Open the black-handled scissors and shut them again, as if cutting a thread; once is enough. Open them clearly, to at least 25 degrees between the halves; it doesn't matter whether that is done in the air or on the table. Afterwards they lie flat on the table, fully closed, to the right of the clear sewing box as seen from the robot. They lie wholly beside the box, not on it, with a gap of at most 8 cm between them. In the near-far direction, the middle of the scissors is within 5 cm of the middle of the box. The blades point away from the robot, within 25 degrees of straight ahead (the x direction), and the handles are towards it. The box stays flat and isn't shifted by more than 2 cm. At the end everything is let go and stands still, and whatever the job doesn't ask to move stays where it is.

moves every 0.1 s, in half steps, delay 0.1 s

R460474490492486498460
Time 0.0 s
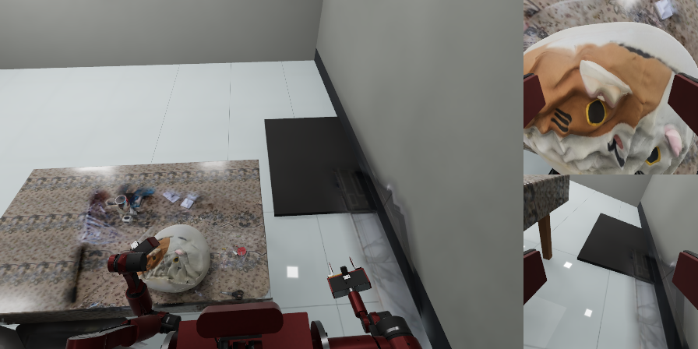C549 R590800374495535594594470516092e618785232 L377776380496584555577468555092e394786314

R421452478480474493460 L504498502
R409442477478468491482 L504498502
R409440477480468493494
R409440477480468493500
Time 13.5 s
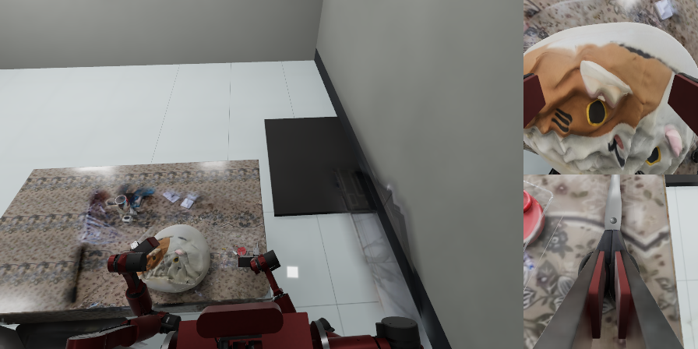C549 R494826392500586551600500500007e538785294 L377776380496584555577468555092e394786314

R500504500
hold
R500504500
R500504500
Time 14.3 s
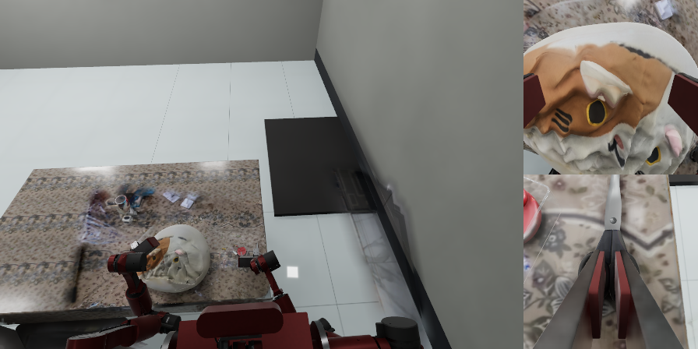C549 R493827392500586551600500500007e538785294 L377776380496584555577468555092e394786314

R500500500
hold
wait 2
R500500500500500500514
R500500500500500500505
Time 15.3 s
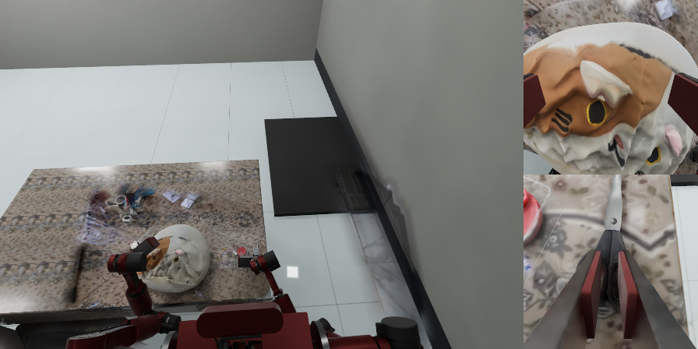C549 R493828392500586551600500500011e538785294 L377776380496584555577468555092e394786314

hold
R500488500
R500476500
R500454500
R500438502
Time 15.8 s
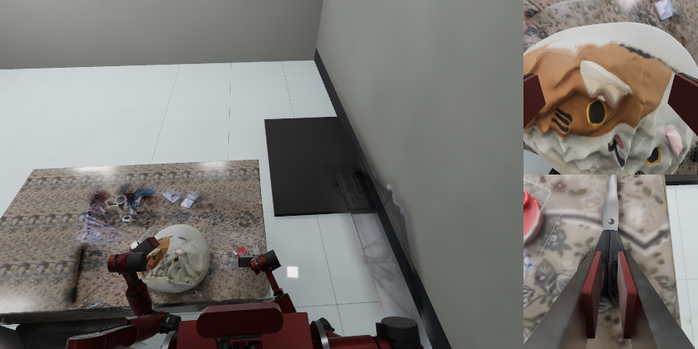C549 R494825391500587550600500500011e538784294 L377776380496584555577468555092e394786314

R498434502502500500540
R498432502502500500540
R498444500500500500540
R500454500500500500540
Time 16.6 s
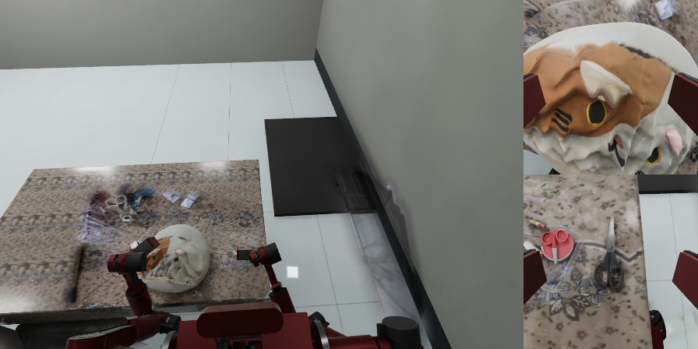C549 R494807391500586551600500500092e533780298 L377776380496584555577468555092e394786314

hold
hold
hold
hold
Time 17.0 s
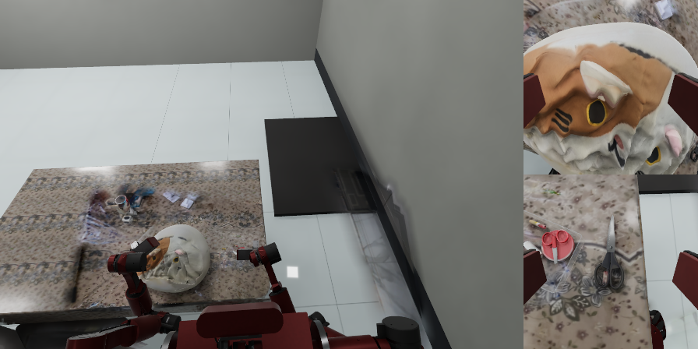C549 R494807392500586551600500500092e533780298 L377776380496584555577468555092e394786314

hold
hold
hold
hold
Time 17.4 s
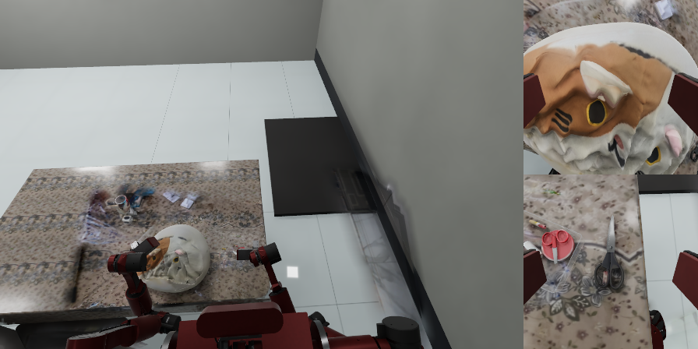C549 R494807392500586551600500500092e533780298 L377776380496584555577468555092e394786314

hold
hold
hold
hold
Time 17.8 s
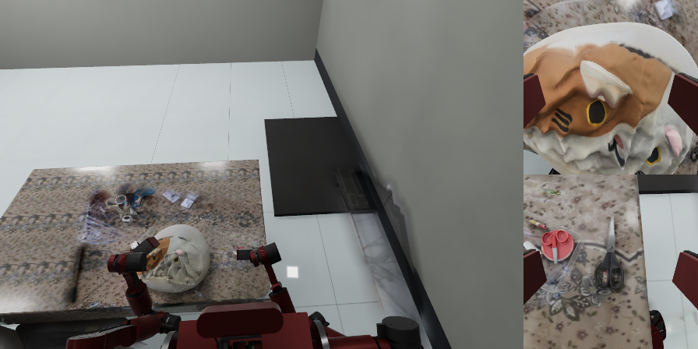C549 R494807392500586551600500500092e533780298 L377776380496584555577468555092e394786314

done
